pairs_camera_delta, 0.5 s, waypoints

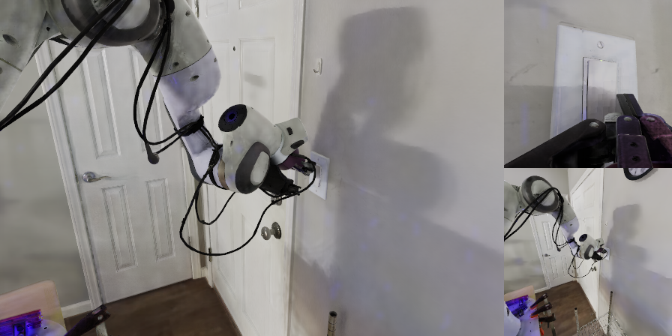R 155 8 911, 58 31 75, -73 -22 65, 0. Camera 525, -1 -94 -35

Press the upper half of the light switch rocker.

position x=-31 y=-32 z=-40 rotation rx=-0.5 ry=+0.5 rz=+1.4 grip=+54
